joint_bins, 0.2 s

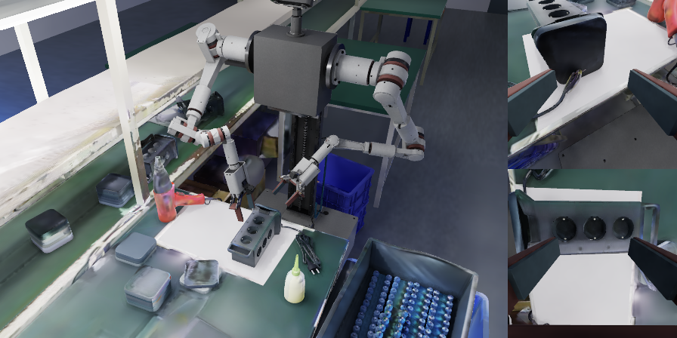R joints 148 -98 -129 -70 43 107 -40, 459 39 156, 3 25 -97, 100 1 3, 76. L joints -53 -73 164 -125 70 56 -50, 256 76 96, 73 -38 -57, -46 -89 0, 78. Camera 1499 621 1166, -73 -39 -56, -47 88 0

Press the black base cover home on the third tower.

done
